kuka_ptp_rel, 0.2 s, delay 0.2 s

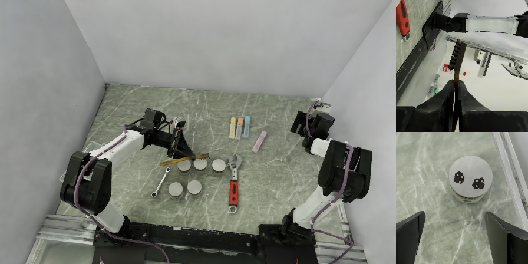R joints -20 104 50 24 -2 -1, 445 -464 62, 83 -27 -48, -31 -95 -2, 76. L joints -19 97 61 -25 74 -42, 237 43 191, -18 -95 -23, 14 -26 96, 6. Camera -109 26 901, 53 0 -85, -1 -100 0

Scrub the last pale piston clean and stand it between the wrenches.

R: PTP_REL {A1 -0.09, A2 0.12, A3 0.21, A4 0.06, A5 0.12, A6 -0.06}
R: GRIP(76.4)
L: GRIP(0.0)
